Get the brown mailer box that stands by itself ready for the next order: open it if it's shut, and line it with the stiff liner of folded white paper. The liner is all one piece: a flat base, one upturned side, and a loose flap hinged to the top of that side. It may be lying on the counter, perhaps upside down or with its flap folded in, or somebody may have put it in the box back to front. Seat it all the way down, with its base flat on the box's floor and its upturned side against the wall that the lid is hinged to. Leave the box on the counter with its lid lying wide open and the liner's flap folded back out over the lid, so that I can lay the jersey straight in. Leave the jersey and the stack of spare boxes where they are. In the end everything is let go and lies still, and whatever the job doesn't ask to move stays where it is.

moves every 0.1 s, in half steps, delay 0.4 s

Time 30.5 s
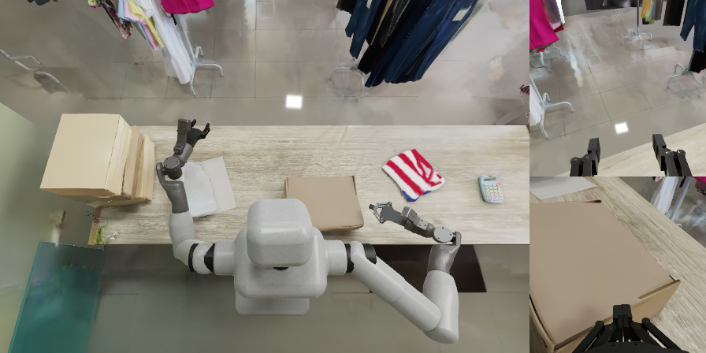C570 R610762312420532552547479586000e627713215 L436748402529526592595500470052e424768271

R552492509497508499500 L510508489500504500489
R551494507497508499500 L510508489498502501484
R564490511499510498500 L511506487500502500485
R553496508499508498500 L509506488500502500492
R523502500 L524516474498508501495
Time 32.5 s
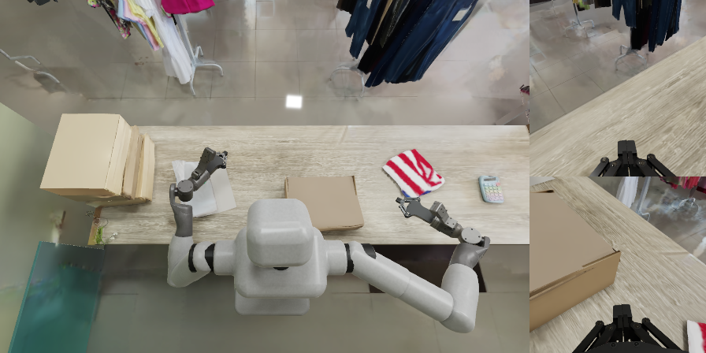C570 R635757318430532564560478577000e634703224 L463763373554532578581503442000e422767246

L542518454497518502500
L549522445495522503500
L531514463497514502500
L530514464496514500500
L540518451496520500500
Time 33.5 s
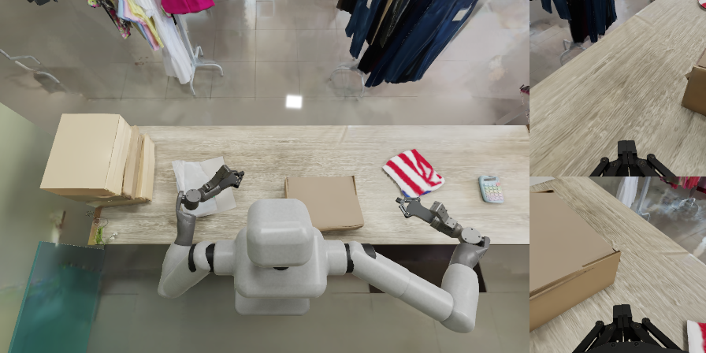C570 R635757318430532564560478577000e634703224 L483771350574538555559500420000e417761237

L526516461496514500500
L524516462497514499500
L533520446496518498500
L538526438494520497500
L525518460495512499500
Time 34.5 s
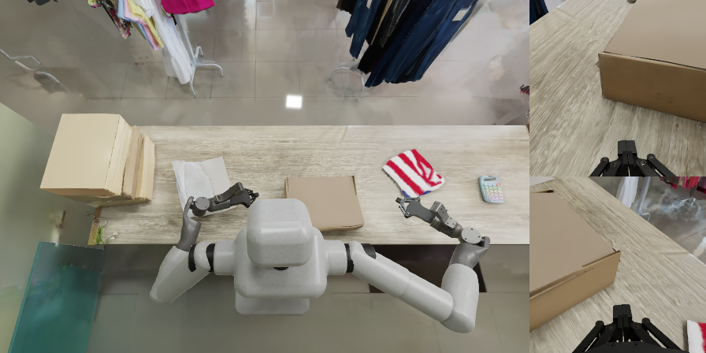C570 R635757318430532564560478577000e634703224 L498780328587539529534493406000e413756233

L529524448495514496500
L535526442494516494500
L525518460495510496500
L518516468497508495500
L521514469499508494500
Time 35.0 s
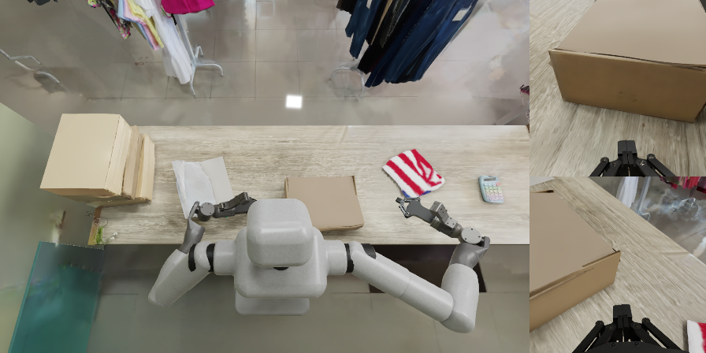C570 R635757318430532564560478577000e634703224 L506784316592536517523489403000e413755231

L519514470497506495500
L516510476498506497500
L512510481496506498500
L510506485
L510504489
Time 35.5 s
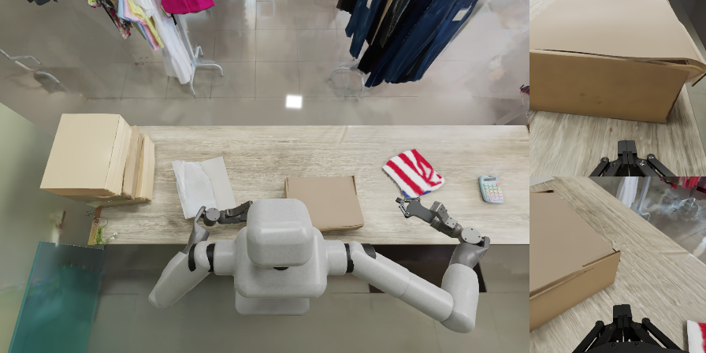C570 R635757318430532564560478577000e634703224 L512789306594532508513486402000e414755230

L508504490501502497500
L507502489e494498506
L506506490499502498500e492496507
L506506490
L505504492499502498500
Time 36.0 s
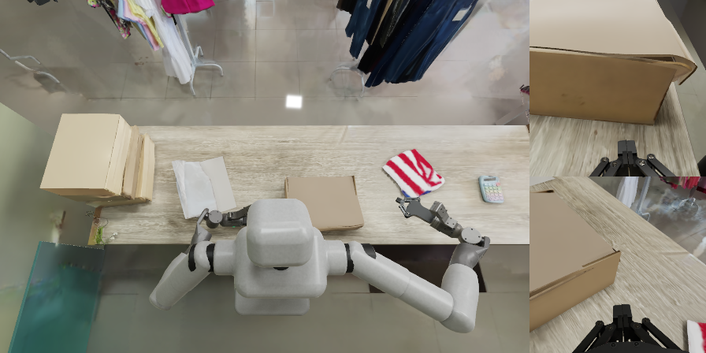C570 R635757318430532564560478577000e634703224 L514790302595531504509484402000e414755229

L502502496
hold
hold
hold
L512492477503504494500
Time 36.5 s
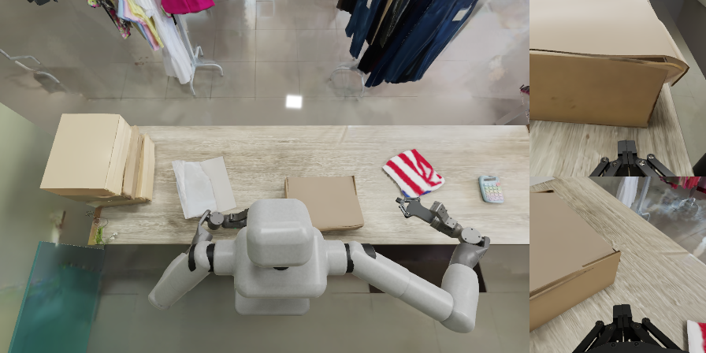C570 R635757318430532564560478577000e634703224 L516791300596529503508484402000e414755229

L524486454506508487500
L530484441507508484500
L531482442509508483500
L537488457505506488500
L544496472503504494500
L548502490
L548504502
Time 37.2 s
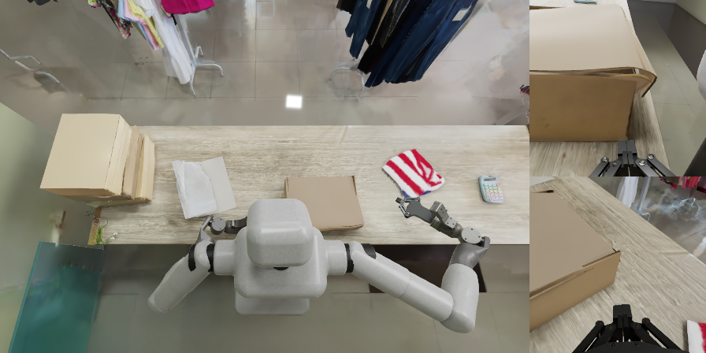C570 R635757318430532564560478577000e634703224 L520788291598520499501490401000e415754226

L543504505
L538504501
L528492500501500497500
L519478500
L508466502502500496500
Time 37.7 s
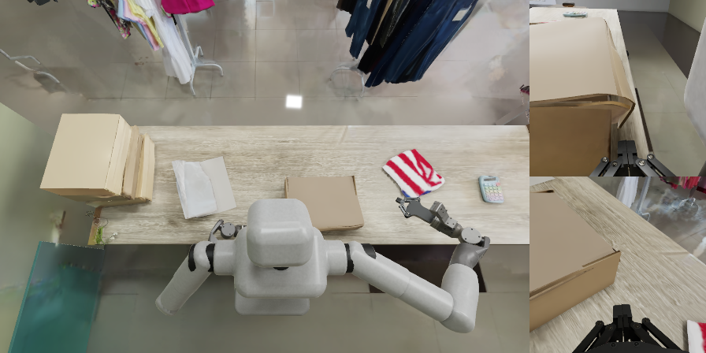C570 R635757318430532564560478577000e634703224 L531788286599516497498492400000e420757225

L504458502503500494500
L501454502505500492500
L498454501505500492500
L499448505507500491500
L500446512508500490500
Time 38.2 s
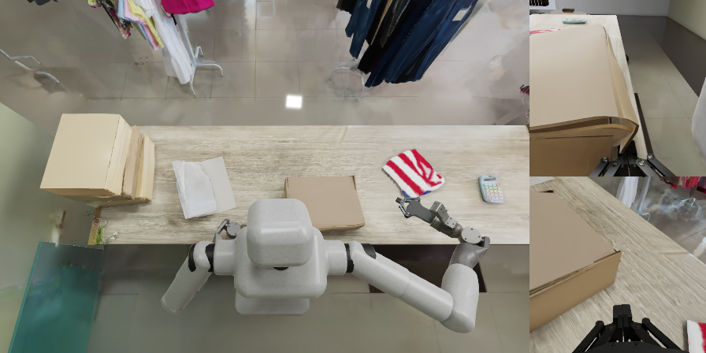C570 R635757318430532564560478577000e634703224 L536784287599513497498493400000e423760226

L500446523509500488500
L501446537509500488500
L500448544508498490500
L501448546508498490500
L500468528506500494500
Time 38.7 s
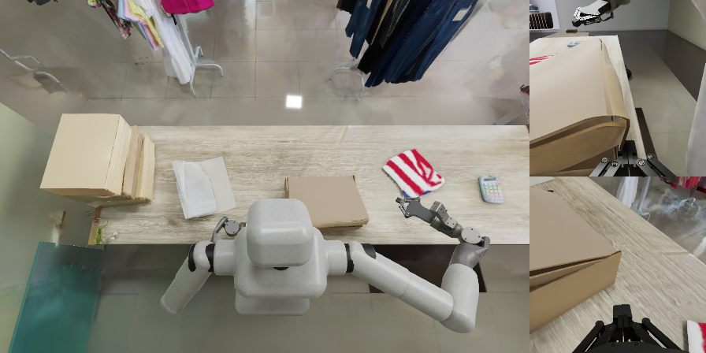C570 R635757318430532564560478577000e634703224 L536771288600505497497498400000e423760226

L500490512
hold
hold
hold
L499470517500496500500
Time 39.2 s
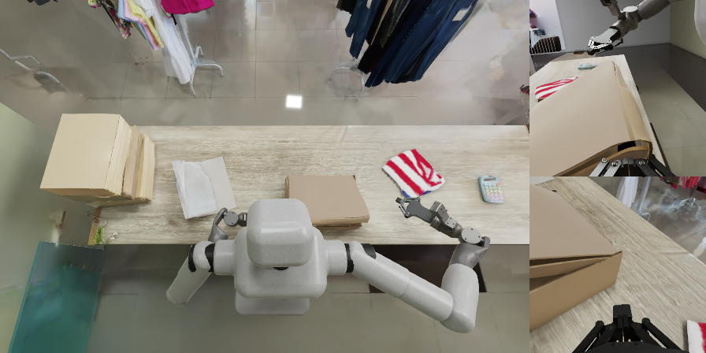C570 R635757318430532564560478577000e634703224 L536761296600498497497504400000e425764231

L499440533
L499424545503496498500
L499426549503494498500
L498430555503494498500
L497434558503496498500
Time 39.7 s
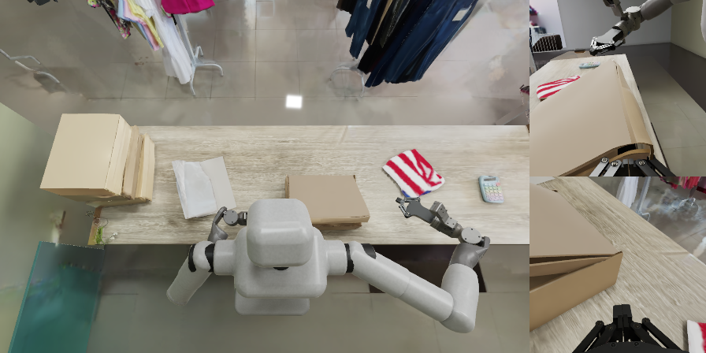C570 R635757318430532564560478577000e634703224 L536758298600498498498503400000e426765233

L497440562503494498500
L498444567503494498500
L497454569
L497460569503496501500
L499474549
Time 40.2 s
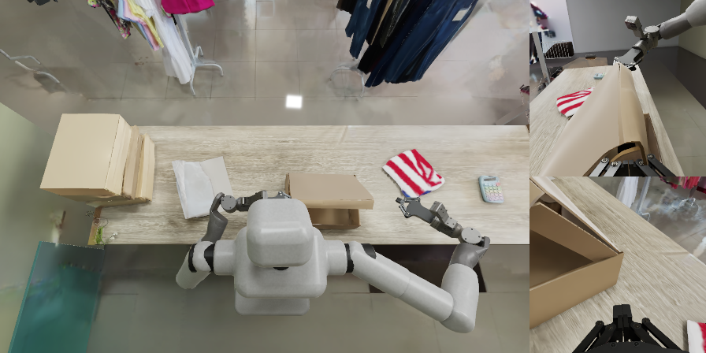C570 R635757318430532564560478577000e634703224 L536741311600497502502503400000e430771246

L497478550502494499500
L497478562
L497484553
L497490558500496500500
L497492569500494500500
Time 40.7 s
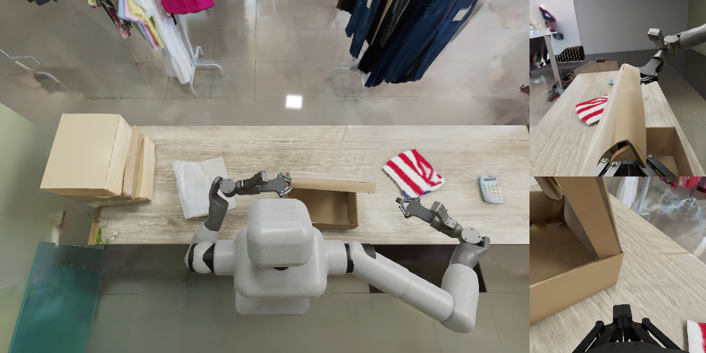C570 R635757318430532564560478577000e634703224 L536731326600496505505504400000e435774264

L497496558
L498500555
L498502567498496501500
L499504557
L498508555500496500500
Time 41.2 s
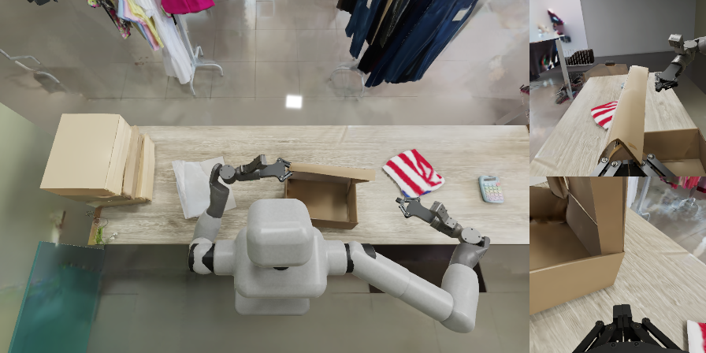C570 R635757318430532564560478577000e634703224 L536726340600495508508505400000e439773275

L499512566500494500500
L498514555
L499516549e495486526
L500518551500498500500e494486529
L497522550
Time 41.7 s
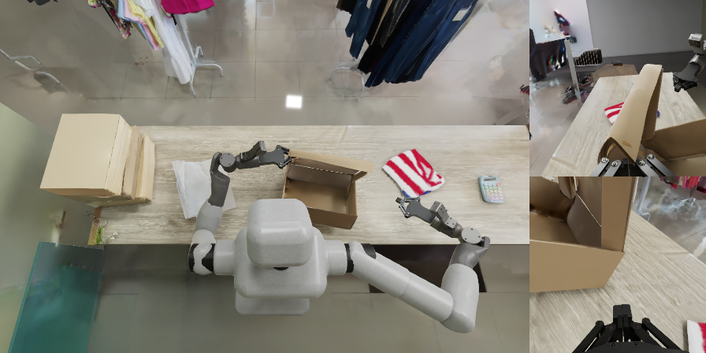C570 R635757318430532564560478577000e634703224 L535726354599494510511505401000e441771284

L497514530
L500512523500496500500
L500512523
L500514523
L500510519
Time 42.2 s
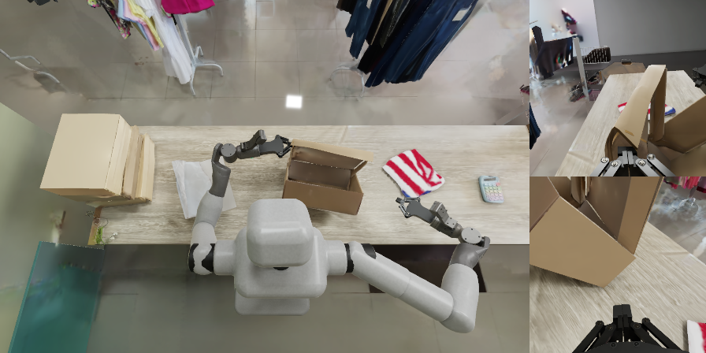C570 R635757318430532564560478577000e634703224 L535730366599494513513504401000e441768291

L502510515
L501510513
L501508513e491492508
L501506513e489492509
L498508513501498502500
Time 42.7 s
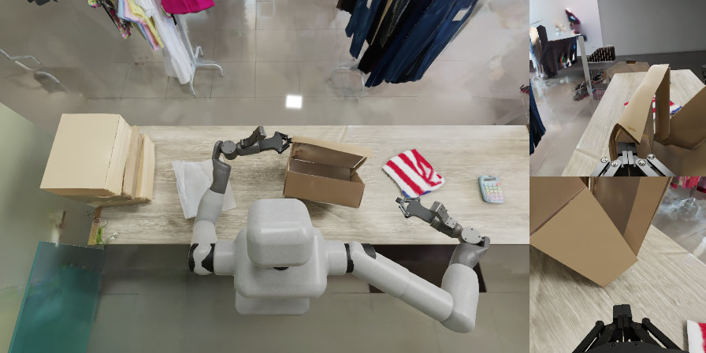C570 R635757318430532564560478577000e634703224 L534732372599494514515504401000e442767293

L497506506
L498504501
L498504501
L498504501
hold
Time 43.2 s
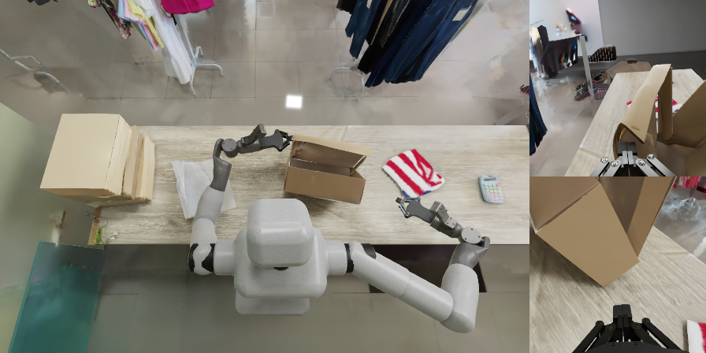C570 R635757318430532564560478577000e634703224 L535733375599494515515504401000e441765295

hold
hold
hold
hold
hold
